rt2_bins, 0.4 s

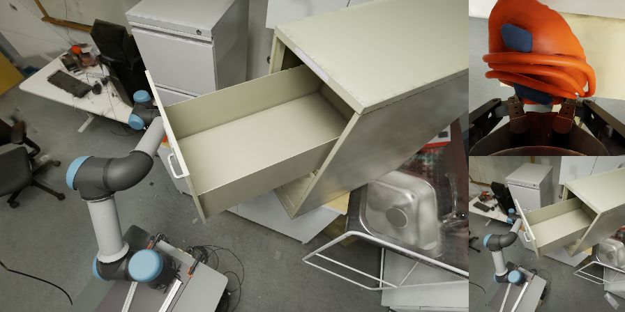R 599 407 76, -2 0 -100, 15 -99 0, 53. Camera 43 -382 1114, 49 25 -83, 44 -90 -1

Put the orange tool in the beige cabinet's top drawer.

0 128 128 134 128 128 129 217
